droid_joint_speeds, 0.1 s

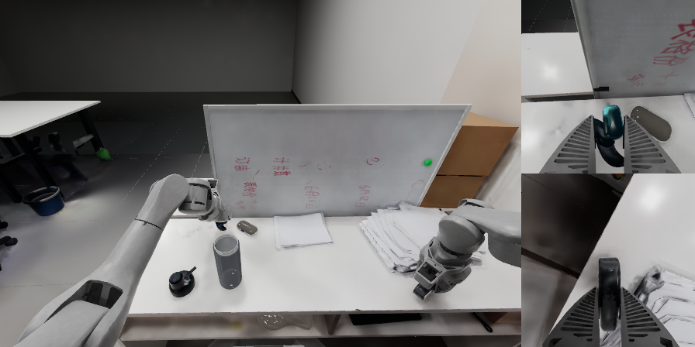R joints -86 -79 -7 -112 -40 -1 72, 250 -505 49, 16 -29 -94, 87 49 0, 36. L joints 50 16 14 -97 -59 71 44, 506 175 85, 59 -4 -80, -5 -100 1, 48. Base. Camera -116 26 686, 85 -1 -53, -1 -100 0

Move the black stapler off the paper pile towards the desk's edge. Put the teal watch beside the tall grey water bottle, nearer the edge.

[-0.06, 0.14, 0.07, -0.09, -0.10, 0.08, 0.07, 1.00, -0.03, 0.04, 0.09, -0.09, -0.03, 0.09, -0.09, 0.95, 0.000, 0.000, 0.00]
